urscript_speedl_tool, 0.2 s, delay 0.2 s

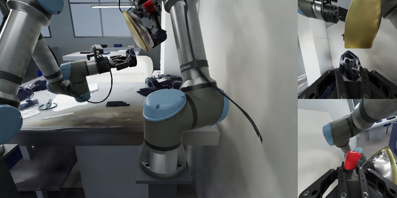R 20 -68 814, 34 40 -85, -92 34 -21, 37. L -90 130 857, 91 -12 39, 40 19 -90, 52. Camera 412, 0 37 93, 100 1 0

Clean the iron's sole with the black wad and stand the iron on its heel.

speedl(in_tool([-0.105, -0.010, 0.060, -0.01, 0.14, -0.07]), a=5) # right
rq_move(255) # right
speedl(in_tool([-0.156, -0.167, 0.034, -0.18, -1.10, -0.05]), a=5) # left
rq_move(207) # left
